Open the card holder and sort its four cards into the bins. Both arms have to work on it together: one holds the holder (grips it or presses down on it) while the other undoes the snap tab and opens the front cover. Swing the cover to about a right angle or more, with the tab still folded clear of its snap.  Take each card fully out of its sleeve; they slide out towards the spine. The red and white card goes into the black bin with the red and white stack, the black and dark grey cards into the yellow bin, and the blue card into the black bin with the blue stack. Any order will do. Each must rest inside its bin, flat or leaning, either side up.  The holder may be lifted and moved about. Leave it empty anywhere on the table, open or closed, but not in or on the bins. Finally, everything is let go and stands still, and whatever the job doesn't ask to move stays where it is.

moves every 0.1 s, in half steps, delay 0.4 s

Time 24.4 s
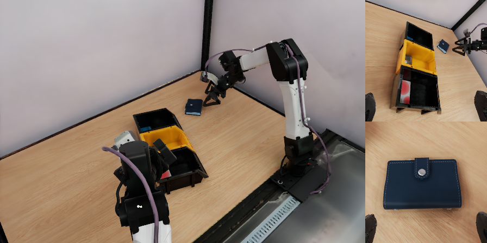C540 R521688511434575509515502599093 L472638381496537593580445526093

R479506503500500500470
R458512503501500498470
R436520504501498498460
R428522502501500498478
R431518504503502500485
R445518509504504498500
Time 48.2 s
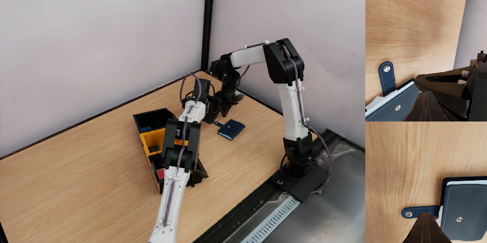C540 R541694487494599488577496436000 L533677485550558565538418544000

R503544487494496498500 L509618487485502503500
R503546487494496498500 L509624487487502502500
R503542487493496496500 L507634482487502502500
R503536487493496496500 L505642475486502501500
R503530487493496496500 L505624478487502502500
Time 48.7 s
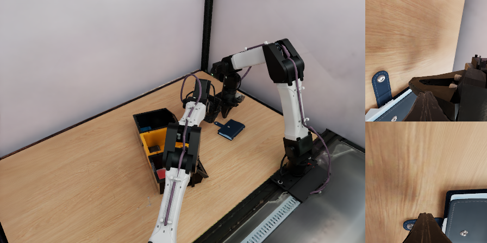C540 R542697487494599489576497435000 L533685486549560563538420546000

R503526487494496498500 L507604480490502502500
R503526487494496498500 L506584484
R503524487494496498500 L506586481494502500500
R502516488496496499500 L505584478492502501500
R501510493 L506570481
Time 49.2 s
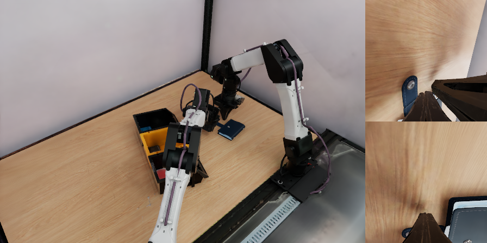C540 R542699487494599488576497435000 L533696484549562561539422549000

R501510493 L505570478493500502500
R501510493 L504576474490500502500
R501510493 L502582470487500502500
R501510493 L502580470485500503500
R501510493 L502580470483500504500
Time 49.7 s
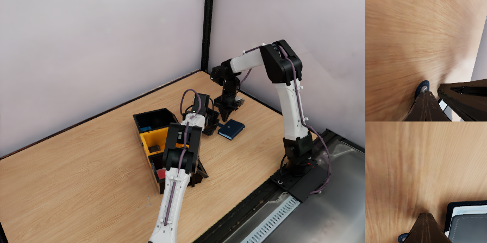C540 R542701487495599487576496435000 L533700484549560563538420546000

R501510493 L500580469483500504500
R499510492 L502580467480500504500
R501510493 L502580467480500504500
R501510493 L500580469480500504500
R501510493 L500578469480500504500
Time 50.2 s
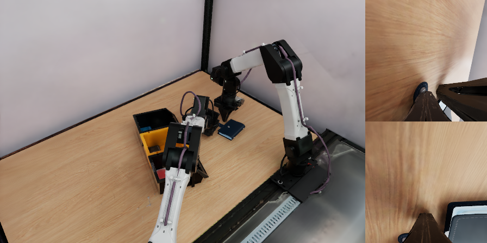C540 R542701487495599487576496435000 L533700484550558564538419544000

R501510493 L500578469480502504500
R501510493 L500578469479502506500
R501510493 L500578469479500506500
R501504493 L500578469479500506500
R502498491 L500576469479500506500
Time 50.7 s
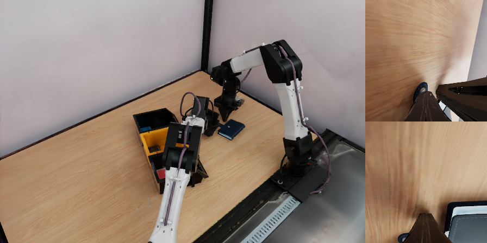C540 R542701487495599487576496435000 L533700484550557565537418543000

R503492490 L500576469479500506500
R505484488 L500576469479500506500
R510486485 L500576469479500506500
R515486479 L500576469479500506500
R521486476 L499576467478500505500
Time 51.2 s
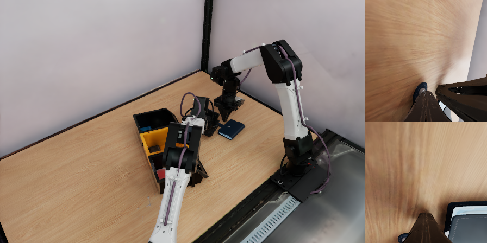C540 R542701487495599487576496435000 L533700484550557565537418543000

R526486472 L499576467478500505500
R524484475 L499576467476500506500
R522482480 L500576469478500507500
R520472483 L497576469478500507500
R521462484 L499574470479500506500
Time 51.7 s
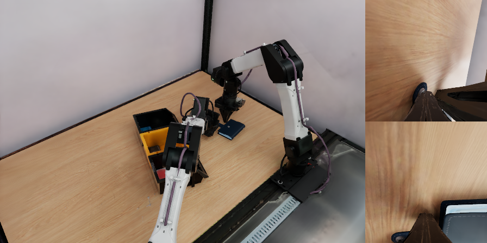C540 R544701484495599486577495436000 L533700484550556566537417542000

R524450481 L499574470479502506500
R528440476 L499574470479502506500
R540428466495500496500 L499572470479500506500
R552422457494500495500 L498572472479500506500
R570430442494500495500 L498572472479500506500
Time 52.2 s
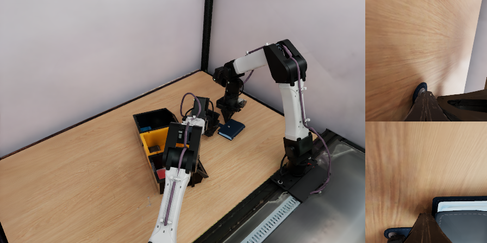C540 R544699483493599487577497437000 L533700484550556566537417542000

R584442429492500494500 L498572472479502506500
R573462436492498494500 L499572470479502506500
R569482440494498495500 L499570470479502506500
R568502445 L498572472479500506500
R561508452 L498570472479500506500
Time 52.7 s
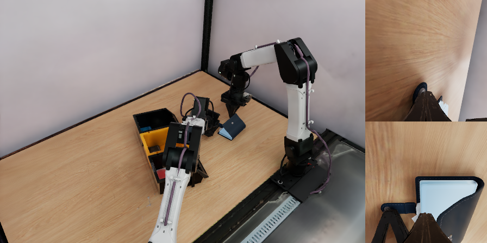C540 R551689478492599488577498436000 L533700484550556566537417542000

R553520466 L498572472479500506500
R542534478509496502500 L499572470479502506500
R535550483510496501500 L499570470479502506500
R529552491510496501500 L499572470479502506500
R495508525512496502500 L498572472479500506500
